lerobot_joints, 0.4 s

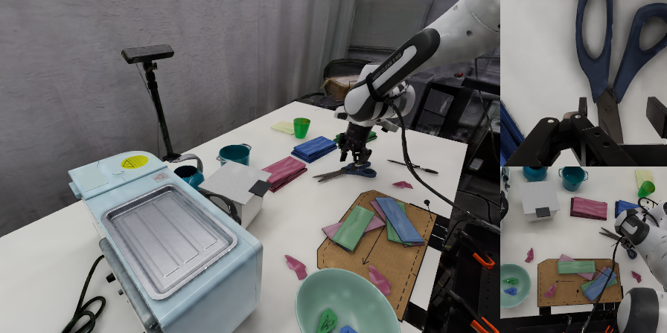R joints 0 31 -21 -115 21 146 -93, 568 -218 40, 3 0 -100, -85 53 -3, 61. Camera 347 580 523, 55 -63 -55, -76 -65 0
{"j1.pos": 0.3, "j2.pos": 31.3, "j3.pos": -21.4, "j4.pos": -115.4, "j5.pos": 21.2, "j6.pos": 145.5, "j7.pos": -93.4, "grip.pos": 69}

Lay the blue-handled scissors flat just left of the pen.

{"j1.pos": 0.1, "j2.pos": 36.3, "j3.pos": -21.7, "j4.pos": -111.5, "j5.pos": 22.6, "j6.pos": 144.2, "j7.pos": -90.2, "grip.pos": 70}
